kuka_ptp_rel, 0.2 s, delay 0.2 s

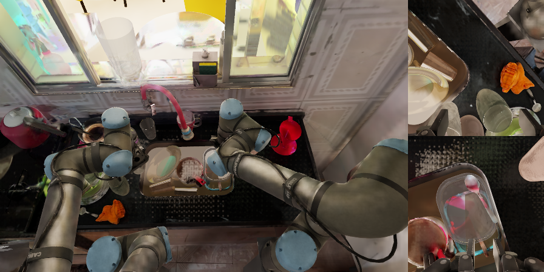R joints -47 -89 -122 -57 89 61, 416 -113 242, 5 0 -100, -32 -95 -2, 26. L joints -78 -64 -127 -82 99 146, 292 270 316, -12 12 -98, -70 70 17, 88. Camera -115 -31 1179, 55 1 -84, -2 -100 -2

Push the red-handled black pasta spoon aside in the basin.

R: PTP_REL {A1 8.75, A2 -1.22, A3 -2.59, A4 3.80, A5 -1.69, A6 6.66}
R: GRIP(26.3)
